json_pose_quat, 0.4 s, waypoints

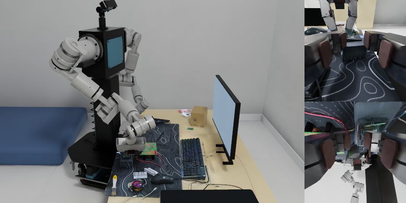R 290 -253 58, -31 67 -68, -92 -40 3, 40. L 227 -195 58, 25 -96 -13, -97 -25 -3, 52. Camera 940 -1678 962, -32 88 -34, 94 34 0
{"right": {"position": [0.290, -0.253, 0.058], "rotation": [0.210, -0.763, 0.507, 0.342], "gripper": 0.040}, "left": {"position": [0.227, -0.195, 0.058], "rotation": [0.396, 0.587, -0.469, 0.527], "gripper": 0.052}}

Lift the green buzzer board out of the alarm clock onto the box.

{"right": {"position": [0.300, -0.266, 0.083], "rotation": [0.211, -0.762, 0.508, 0.342], "gripper": 0.046}, "left": {"position": [0.227, -0.194, 0.055], "rotation": [0.396, 0.593, -0.468, 0.523], "gripper": 0.051}}
